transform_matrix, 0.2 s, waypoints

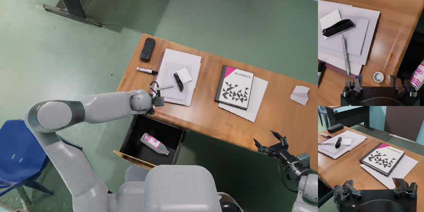R 304 -455 196, 76 29 -57, 37 -93 2, 88. L 480 41 77, 29 -19 -94, -96 -9 -28, 59. Camera 73 16 1233, 33 0 -95, 2 -100 1
right matrix: 0.527 0.373 0.764 0.304 0.232 -0.927 0.294 -0.455 0.818 0.022 -0.575 0.196; gripper: 0.088
left matrix: 0.033 -0.957 0.288 0.480 -0.979 -0.090 -0.186 0.041 0.204 -0.276 -0.939 0.077; gripper: 0.059

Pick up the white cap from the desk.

left matrix: -0.267 -0.962 0.051 0.491 -0.964 0.267 -0.007 0.058 -0.007 -0.051 -0.999 0.067; gripper: 0.054
